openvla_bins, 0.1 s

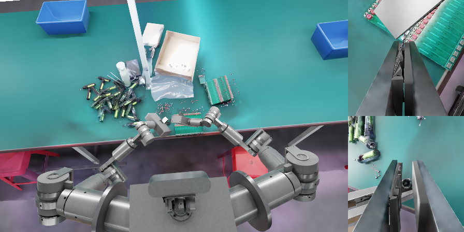R -14 31 1411, -68 -3 73, 72 19 67, 8. L -37 53 1418, 50 -1 86, 63 69 -36, 1. Camera 1381, -2 -46 -89

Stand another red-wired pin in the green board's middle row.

128 128 128 128 128 128 8 128 128 128 128 128 128 0
